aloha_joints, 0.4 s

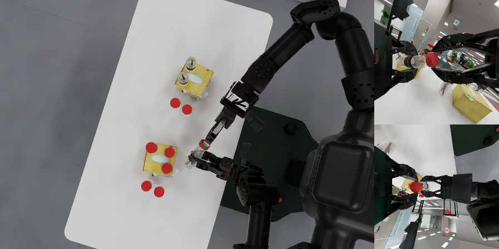R joints -50 -61 78 -120 37 -11 19, 377 10 167, 27 80 -54, 14 52 84, 42. L joints -18 36 -75 -126 6 62 59, 409 69 118, 98 -6 -20, -20 -50 -84, 38. Camera 441 39 1372, 2 -6 -100, -95 -31 0
[-0.317, 0.630, -1.312, -2.197, 0.099, 1.087, 1.030, 0.40, -0.881, -1.058, 1.362, -2.094, 0.644, -0.191, 0.332, 0.44]

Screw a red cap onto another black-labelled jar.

[-0.317, 0.630, -1.312, -2.200, 0.097, 1.088, 1.032, 0.25, -0.875, -1.038, 1.364, -2.081, 0.657, -0.182, 0.337, 0.38]
